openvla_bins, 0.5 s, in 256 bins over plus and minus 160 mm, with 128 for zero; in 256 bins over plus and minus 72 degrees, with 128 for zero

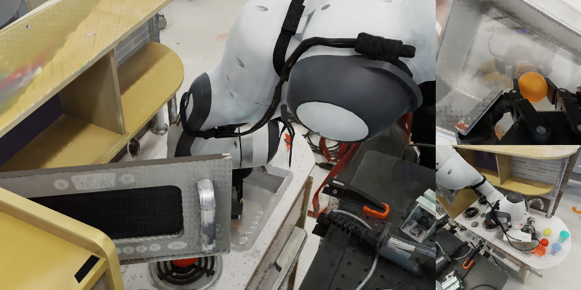R 33 130 1141, 1 75 67, 0 67 -75, 41. Camera 816, 0 -75 -66

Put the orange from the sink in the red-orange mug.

153 46 101 128 133 133 3
